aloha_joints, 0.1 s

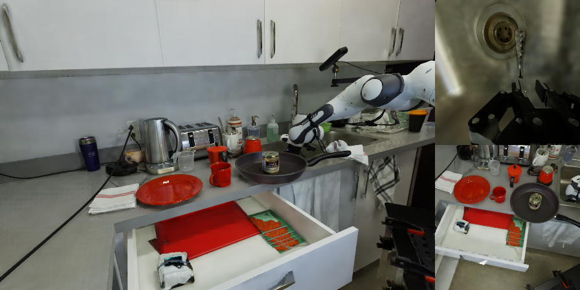R joints -50 62 14 -71 -8 145 -87, 624 -502 78, 25 -5 -97, -72 65 -22, 34. Camera 355 708 568, 51 -82 -26, -86 -51 -7
[-0.875, 1.083, 0.243, -1.234, -0.135, 2.535, -1.519, 0.38]

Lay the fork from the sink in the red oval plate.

[-0.871, 1.228, 0.245, -1.069, -0.143, 2.524, -1.560, 0.37]
